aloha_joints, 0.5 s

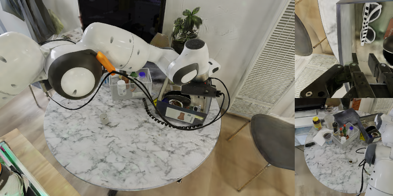R joints -18 64 -9 -57 11 145 -40, 806 -350 155, 35 -19 -92, -16 95 -26, 24. Camera 131 -473 735, 59 41 -70, 59 -81 3
[-0.309, 1.109, -0.159, -0.988, 0.190, 2.529, -0.698, 0.28]

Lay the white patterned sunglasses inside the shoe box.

[-0.297, 0.892, -0.159, -1.216, 0.177, 2.400, -0.737, 0.27]
